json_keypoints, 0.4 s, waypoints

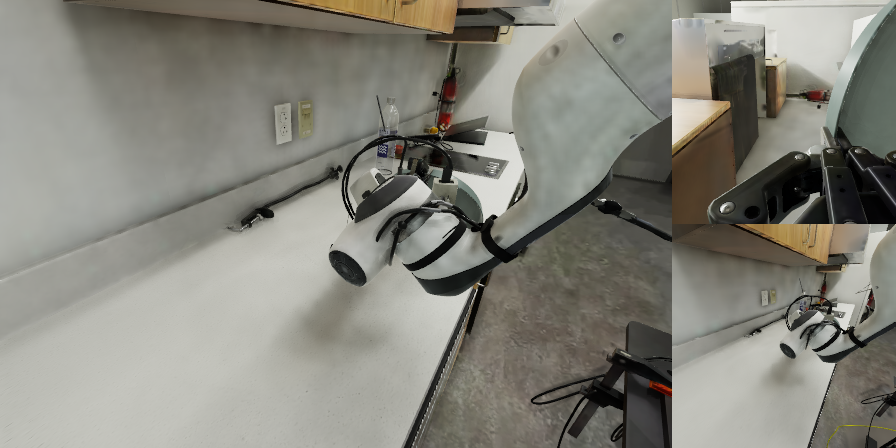R 640 -103 404, 12 -98 15, -1 -15 -99, 3. Camera 375 552 633, 54 -70 -47, -78 -62 3
{"arm": {"points": [625.6, 14.6, 385.9, 639.7, -101.5, 415.1, 639.4, -105.0, 392.1]}}

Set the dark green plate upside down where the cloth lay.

{"arm": {"points": [632.3, 15.9, 380.2, 644.6, -100.0, 410.4, 644.9, -103.4, 390.6]}}
